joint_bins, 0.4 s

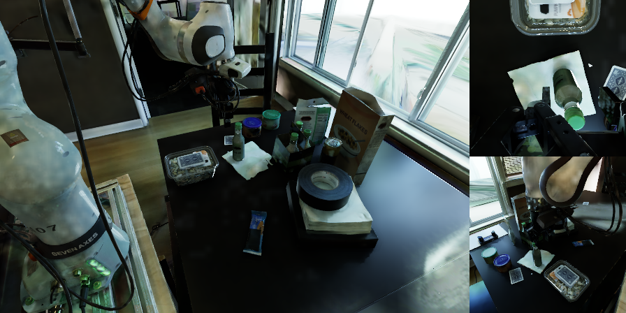R joints 27 7 -3 -136 -1 144 38, 471 204 204, 3 -1 -100, 21 98 0, 55. Camera 152 -407 626, 38 66 -65, 86 -51 -1

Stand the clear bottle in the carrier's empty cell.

124 140 128 145 127 123 126 161
